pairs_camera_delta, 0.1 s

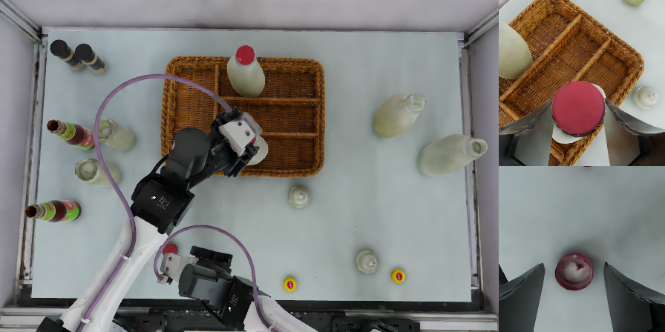R -99 252 959, -48 -4 88, 26 -96 10, 57. L -4 -55 793, 70 -48 53, 62 77 -13, 45. Camera 1008, 0 -11 -99

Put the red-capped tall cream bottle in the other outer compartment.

R: position x=+7 y=+3 z=+10 rotation rx=-0.3 ry=+1.0 rz=+0.0 grip=-1 | L: position x=-3 y=+2 z=+4 rotation rx=+3.5 ry=+1.5 rz=+0.3 grip=-15
